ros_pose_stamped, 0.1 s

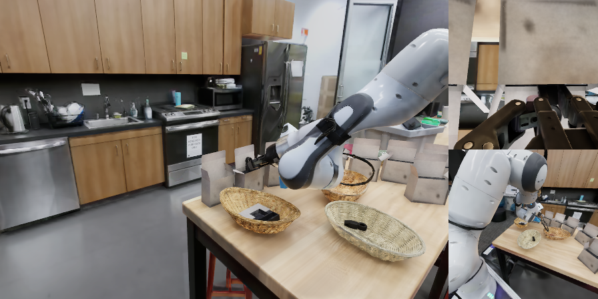R 744 45 97, 81 18 -56, -22 98 1, 18. Camera 77 516 423, 84 -45 -31, -47 -88 1
pose: {position: {x: 0.7436, y: 0.0445, z: 0.0974}, orientation: {x: -0.095, y: 0.878, z: 0.055, w: 0.466}}
gripper: {position: 0.0177}

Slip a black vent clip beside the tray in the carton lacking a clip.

pose: {position: {x: 0.7427, y: 0.0441, z: 0.0984}, orientation: {x: -0.097, y: 0.879, z: 0.050, w: 0.464}}
gripper: {position: 0.0358}
